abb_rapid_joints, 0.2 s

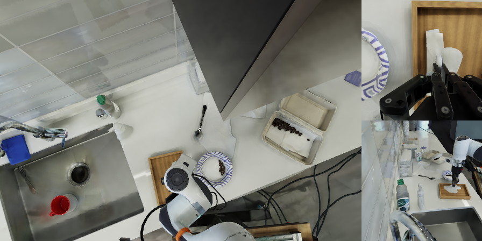R joints 25 0 11 -148 1 149 27, 362 259 50, 0 0 -100, -13 99 0, 9. Camera 385 239 1285, 17 -1 -99, -10 -100 0
MoveAbsJ [24.7,-0.1,10.8,-148.2,1.0,149.3,26.8], vmax, fine, tool0;
g_MoveTo 8.6;

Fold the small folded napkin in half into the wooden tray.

MoveAbsJ [25.4,-1.0,12.6,-145.3,1.1,145.0,29.3], vmax, fine, tool0;
g_MoveTo 0.4;
